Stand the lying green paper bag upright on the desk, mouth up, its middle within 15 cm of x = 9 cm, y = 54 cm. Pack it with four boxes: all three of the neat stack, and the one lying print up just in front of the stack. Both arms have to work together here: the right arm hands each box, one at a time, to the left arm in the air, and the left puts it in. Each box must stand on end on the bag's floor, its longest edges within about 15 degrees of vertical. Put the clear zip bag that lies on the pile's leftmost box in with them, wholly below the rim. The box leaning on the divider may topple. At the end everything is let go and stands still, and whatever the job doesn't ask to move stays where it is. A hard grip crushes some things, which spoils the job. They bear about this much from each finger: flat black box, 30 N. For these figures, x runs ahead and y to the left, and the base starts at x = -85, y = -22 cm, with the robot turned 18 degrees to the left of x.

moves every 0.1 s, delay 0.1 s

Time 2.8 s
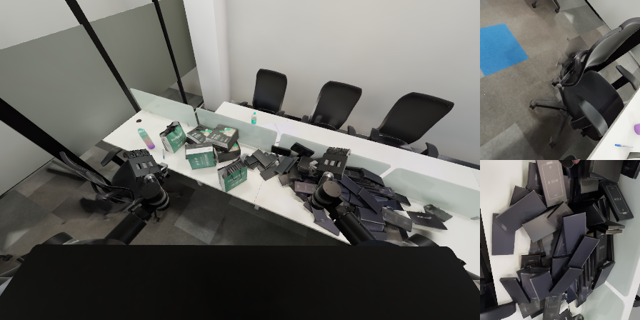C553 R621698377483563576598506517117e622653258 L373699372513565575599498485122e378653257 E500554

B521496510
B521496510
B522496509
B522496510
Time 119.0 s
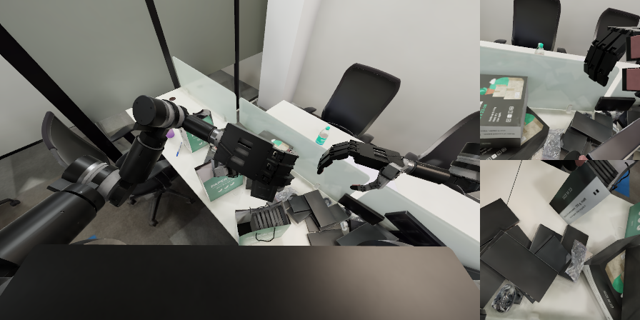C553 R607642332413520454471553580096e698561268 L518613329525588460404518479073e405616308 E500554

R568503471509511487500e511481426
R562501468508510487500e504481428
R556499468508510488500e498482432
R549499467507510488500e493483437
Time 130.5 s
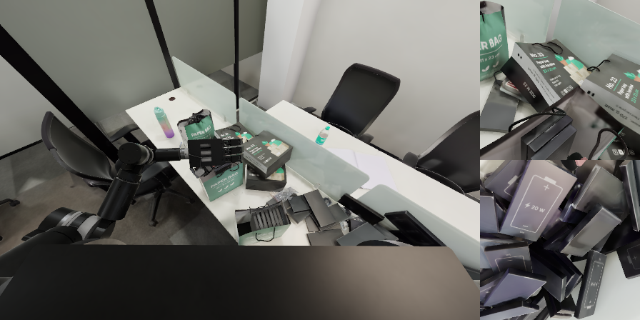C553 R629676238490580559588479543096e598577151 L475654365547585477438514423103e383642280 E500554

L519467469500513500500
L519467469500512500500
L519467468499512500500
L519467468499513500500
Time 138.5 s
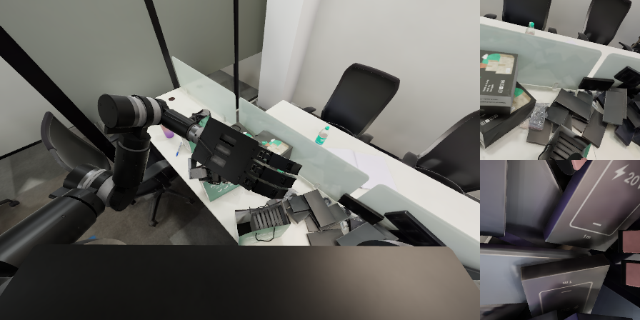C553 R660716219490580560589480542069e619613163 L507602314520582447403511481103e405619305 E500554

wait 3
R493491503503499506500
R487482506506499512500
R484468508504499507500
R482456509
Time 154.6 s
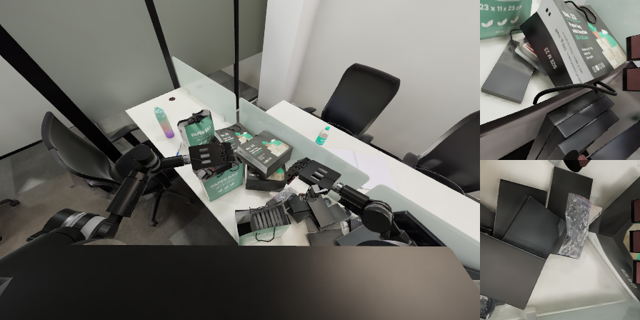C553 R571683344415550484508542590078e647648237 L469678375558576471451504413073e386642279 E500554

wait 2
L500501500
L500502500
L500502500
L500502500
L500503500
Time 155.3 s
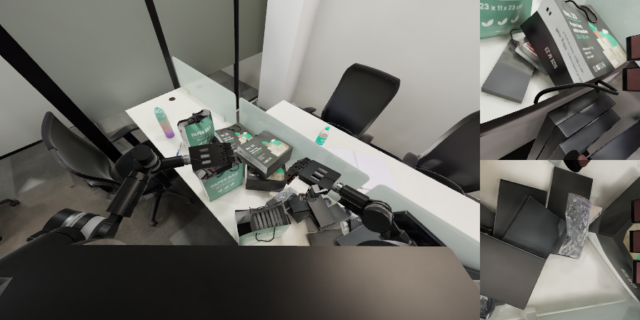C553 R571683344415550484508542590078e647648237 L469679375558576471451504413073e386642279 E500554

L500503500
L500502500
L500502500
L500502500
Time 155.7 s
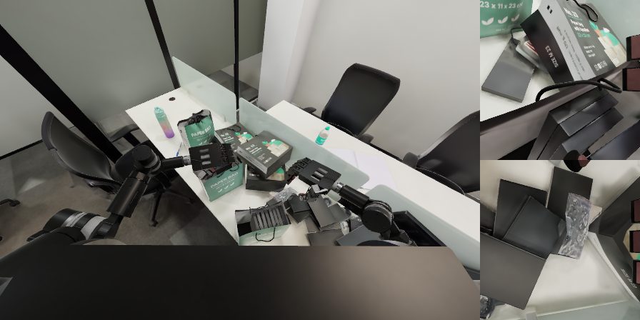C553 R571683344415550484508542590078e647648237 L469680375558576471451504413073e387642279 E500554

L501502500
L501502500
L500502500
L500502500
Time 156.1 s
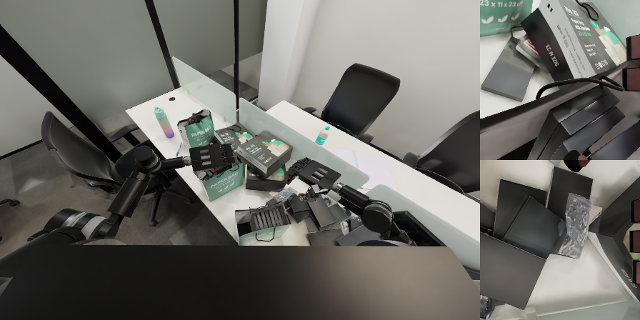C553 R571683344415550484508542590078e647648237 L469681375558576471451504413073e387642279 E500554

L500502500
L500502500
L500502500
hold
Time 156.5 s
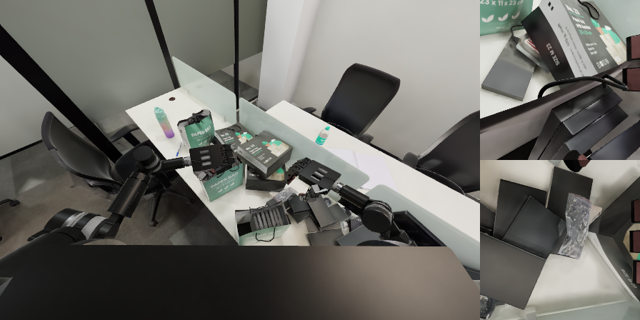C553 R571683344415550484508542590078e647648237 L469682375558576471451504413073e387642279 E500554

hold
hold
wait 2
L500500500500500500521
L500500500500500500521
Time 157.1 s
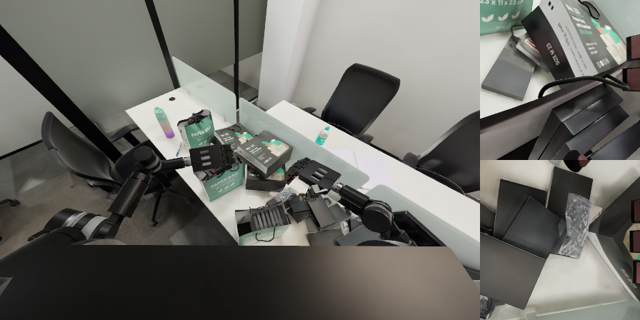C553 R571683344415550484508542590078e647648237 L469682375558576471451504413080e387642279 E500554

L500490500500500500506
L501480500
L500465501
L499452501
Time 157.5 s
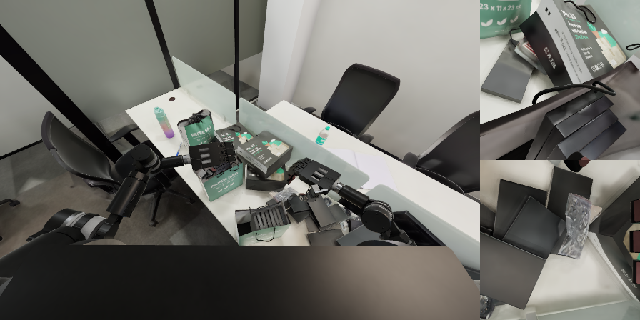C553 R571683344415550484508542590078e647648237 L469676375559575470451504413092e386642279 E500554

L499470502
L499492502
hold
hold
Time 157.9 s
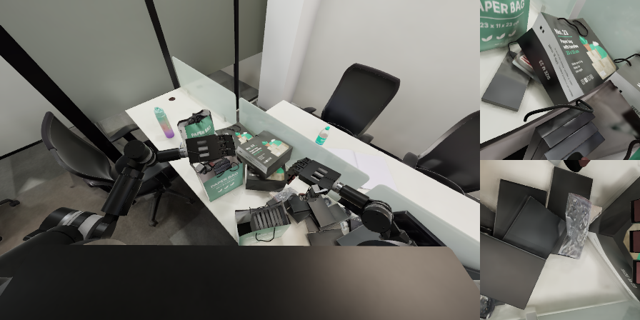C553 R571683344415550484508542590078e647648237 L469666375559576471451504413093e383641280 E500554

L486484498500500500510
L473468496500500500510
L467463497
L467462497
L467462497
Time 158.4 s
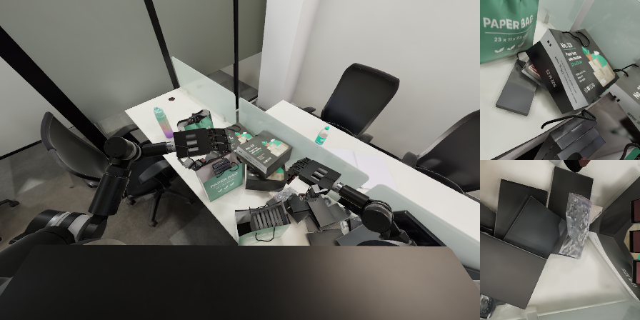C553 R571683344415550484508542590078e647648237 L458653373559575470451504413102e376640280 E500554

L467462497
L467462497
L467462497
L468462497
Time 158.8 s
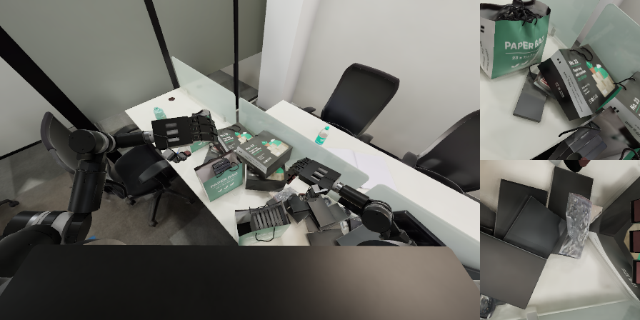C553 R571683344415550484508542590078e647648237 L445637371559575470451504413102e366636282 E500554

L468462497
L467462497
L467461497
L481477498
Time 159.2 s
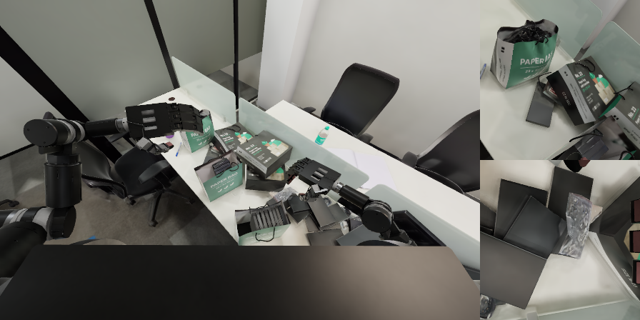C553 R571683344415550484508542590078e647648237 L431621368559575470451504413102e357631284 E500554

L495494500
hold
hold
R501503502e499500501
R504511507e497501504
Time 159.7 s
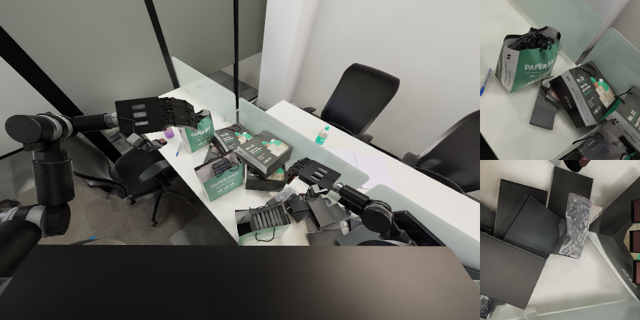C553 R571683344415550484508542590078e647648238 L428617368559576471451504413102e354629285 E500554

R507520513499501501500e496501508
R509527518498502502500e495502511
R511530522499503502500e493502513
R512529523500504502500e493502513
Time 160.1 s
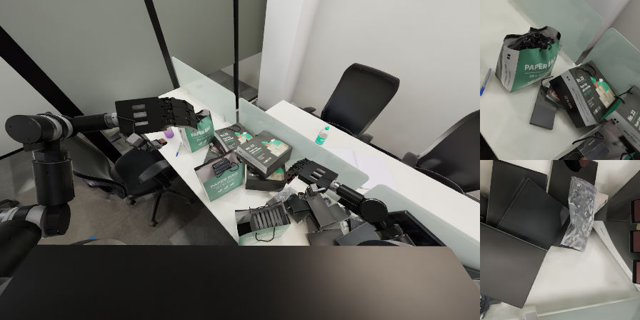C553 R574693350414549485509543590078e645649241 L428617368559576471451504413102e354629285 E500554

R512527522500505502500e494501513
R511524519499505502500e494501512
R509518515499504502500e495501509
R506510509500503502500e497500505
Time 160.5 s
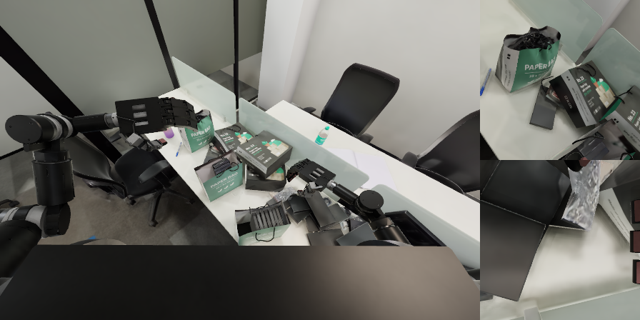C553 R579704359413548490514543589079e642650246 L428617368559576471451504413102e354629285 E500554

R502504503e499500501
hold
hold
hold
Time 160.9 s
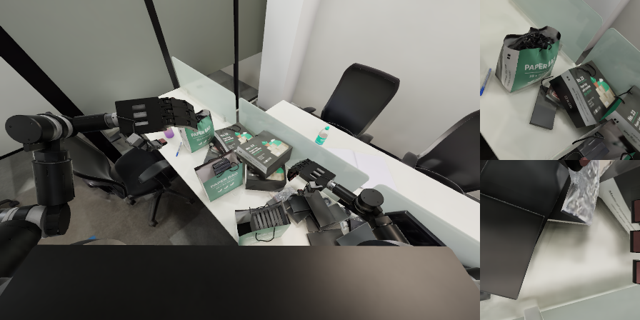C553 R580706360412546492515543589079e641650247 L428617368559576471451504413102e354629285 E500554

hold
R500505501
R500510501
R499510501
R499509501
R499508501
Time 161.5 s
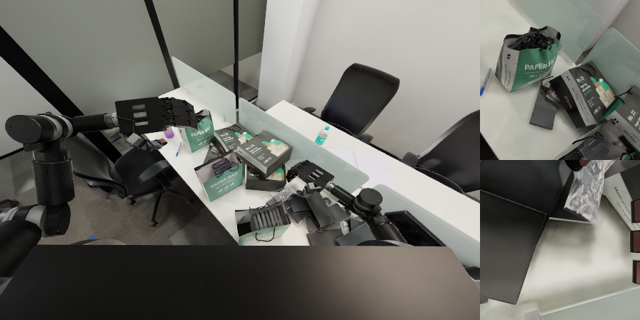C553 R580710361412546492515543589079e640650248 L428617368559576471451504413102e354629285 E500554

R499507501
R499505501
R499505500
R500505500
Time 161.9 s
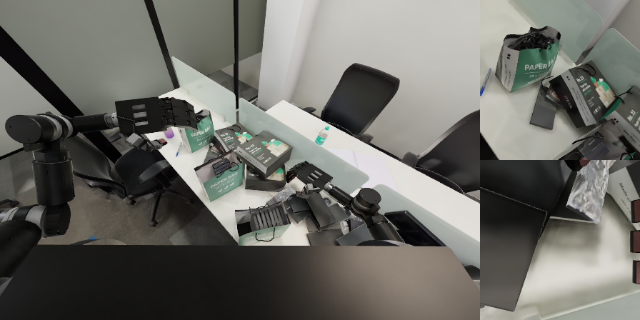C553 R580713361412546492515543589079e639650249 L428617368559576471451504413102e354629285 E500554

R500505501
R499505501
R499504500
R500503500
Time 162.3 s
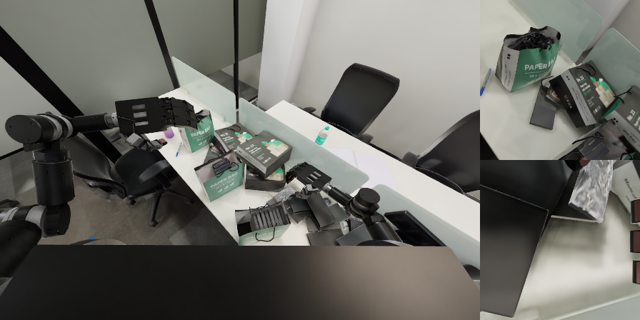C553 R580715361412546492515543589079e638651249 L428617368559576471451504413102e354629285 E500554

R500503501
R500503501
R500503500
R499502500
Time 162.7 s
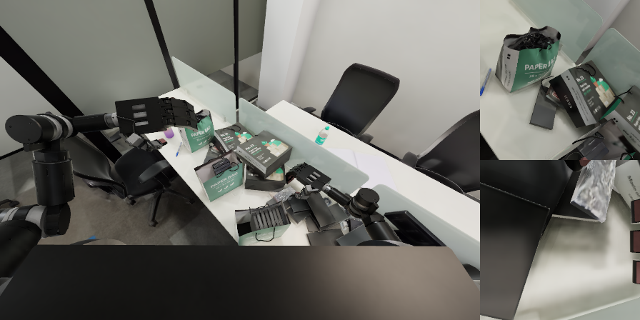C553 R580716361412546492515543589079e637651250 L428617368559576471451504413102e354629285 E500554

R499502501
R500502501
R500502500
R500502500
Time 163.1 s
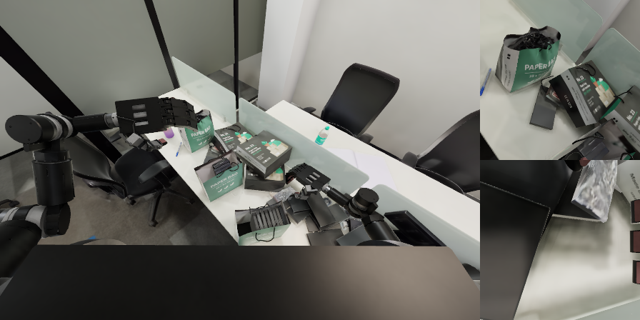C553 R579717361412546492515543589079e636651250 L428617368559576471451504413102e354629285 E500554

R500502500
R500502501
R500502501
R500502500
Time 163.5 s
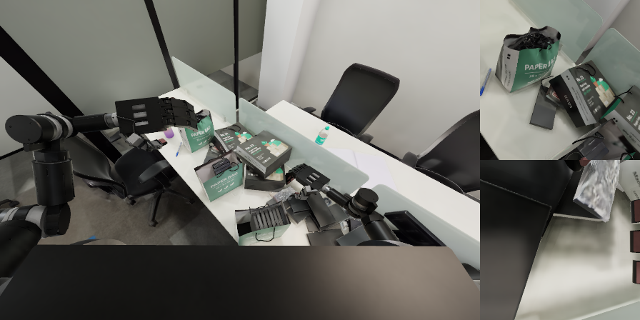C553 R579718361412546492515543589079e636651250 L428617368559576471451504413102e354629285 E500554

R500502500
hold
hold
hold
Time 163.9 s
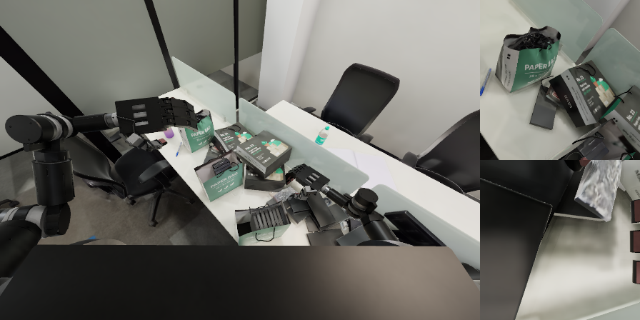C553 R579719361412546492515544589079e635651251 L428617368559576471451504413102e354629285 E500554

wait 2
R500501500
R500502500
R500502500
R500502500
R500502501
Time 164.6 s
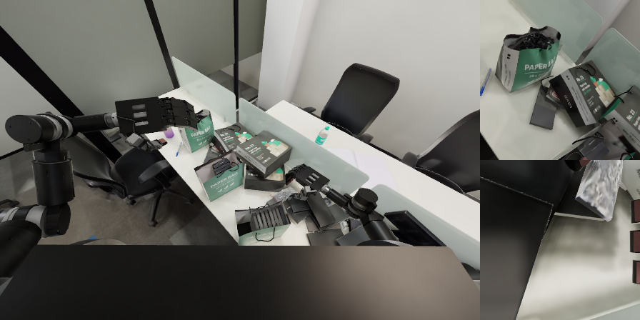C553 R579720361412546492515543589079e635651251 L428617368559576471451504413102e354629285 E500554

R500502501
R500502500
R500503500
R500503500
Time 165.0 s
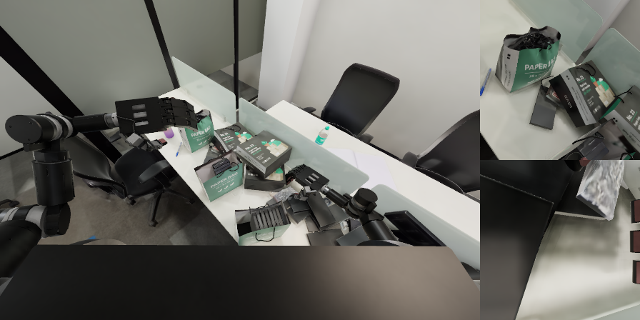C553 R579721362412546492515543589078e635651251 L428617368559576471451504413102e354629285 E500554

R500502500
R500502500
R500502500
R500503500
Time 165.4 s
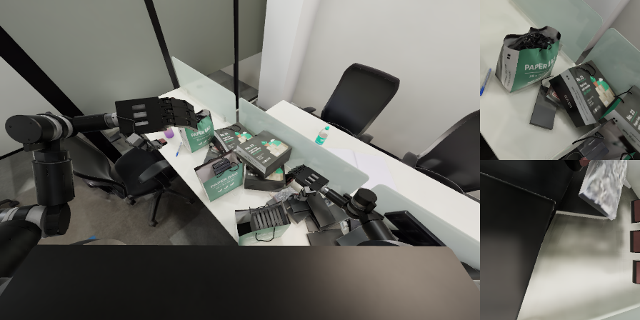C553 R579722362412546492515543589078e634651252 L428617368559576471451504413102e354629285 E500554

R500503500
R500502500
R500502500
R500502500
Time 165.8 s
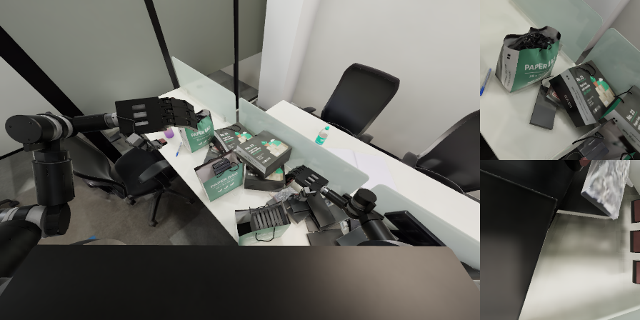C553 R580723362412546492515544589078e634651252 L428617368559576471451504413102e354629285 E500554

R500502501
R500503501
R500503500
R500502500
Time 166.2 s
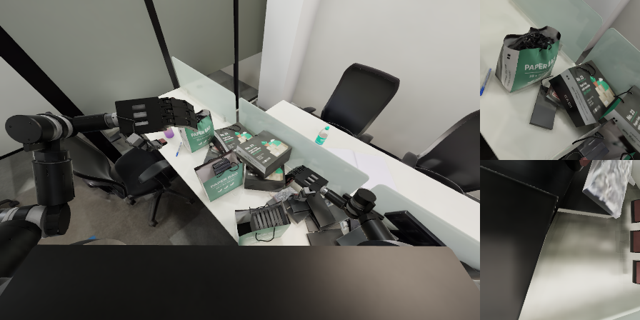C553 R580724362412546492515543589078e633651253 L428617368559576471451504413102e354629285 E500554

R500502500
hold
hold
hold
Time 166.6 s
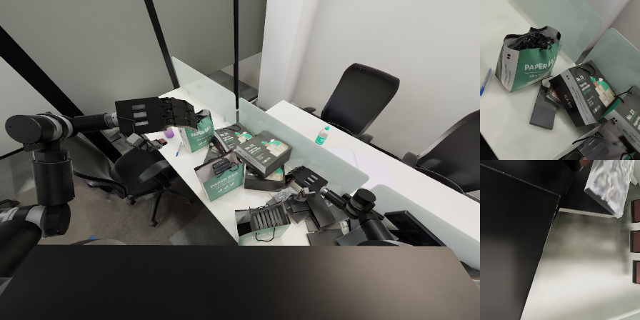C553 R580725362412546492515544589078e633651253 L428617368559576471451504413102e354629285 E500554

hold
hold
R500500500500500499479
R500500500500500499479
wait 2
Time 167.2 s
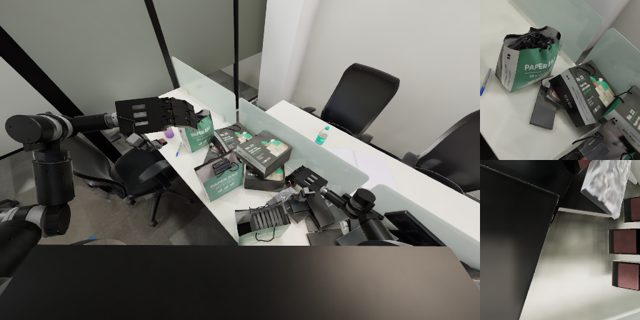C553 R580724362412547492515543589057e633651253 L428617368559576471451504413102e354629285 E500554

hold
hold
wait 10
R500497500
R500494500
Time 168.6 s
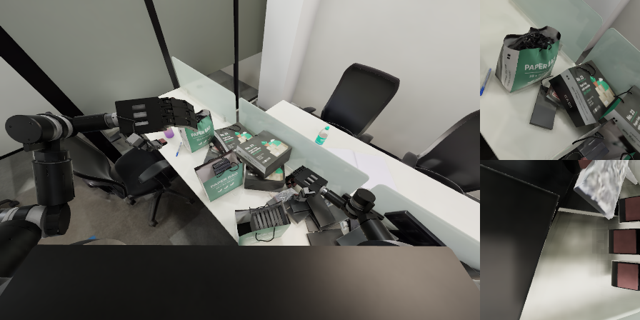C553 R579724362412547492515543589057e633651253 L428617368559576471451504413102e354629285 E500554

R501492499
R501490499
R500488498
R500486498
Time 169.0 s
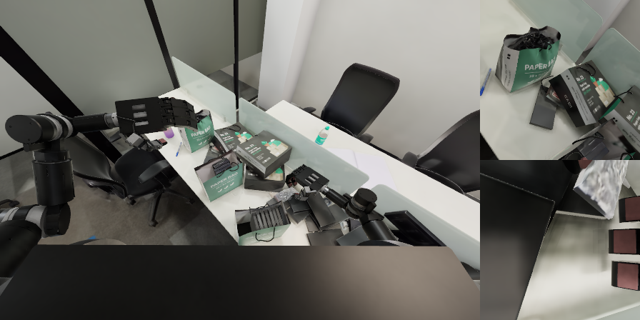C553 R580720362412547492515544589057e635651251 L428617368559576471451504413102e354629285 E500554

R500484497
R500483497
R500491499
R500498500
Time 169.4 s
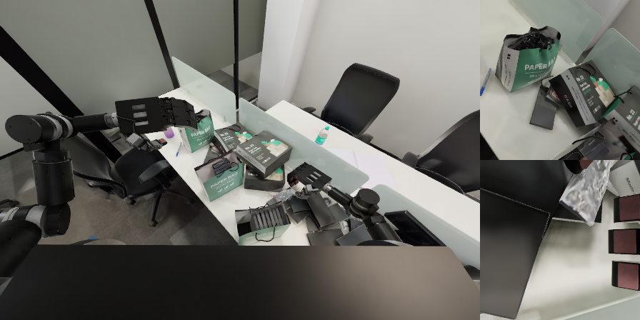C553 R579714360412547492515544589057e638651248 L428617368559576471451504413102e354629285 E500554

hold
hold
R501501500500500500524
R501502500500500500524
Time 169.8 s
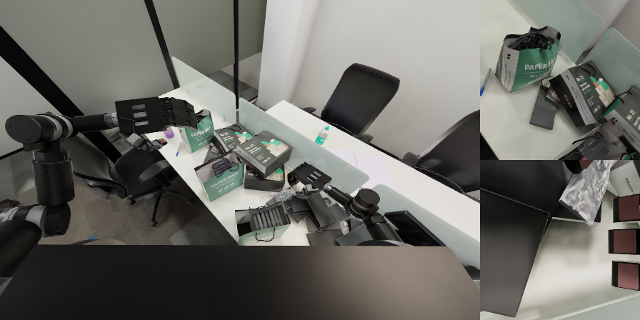C553 R580714360412547492515543589065e638651248 L428617368559576471451504413102e354629285 E500554

R500502500499500500508
R500502500
R501502500
R501502499
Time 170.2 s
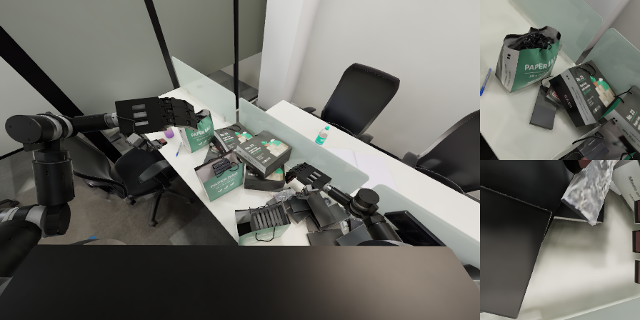C553 R580715360412547492515544588081e638650249 L428617368559576471451504413102e354629285 E500554

R500502500
R500502500500501500500
R501502500
R501502499
